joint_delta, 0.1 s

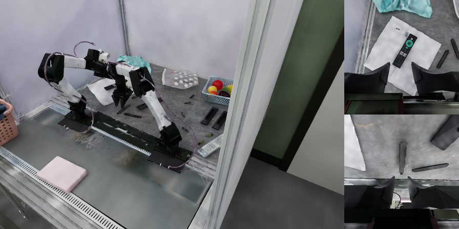R joints 66 142 132 -79 0 70, 169 135 50, 0 1 -100, -8 -100 -1, 37. L joints 7 67 37 -8 2 2, 328 344 117, 79 6 -61, 7 -100 0, 70. Camera -712 -644 902, 70 33 -64, 43 -90 0

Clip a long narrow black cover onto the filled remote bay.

R497489434553500516501 L499501500495499499500
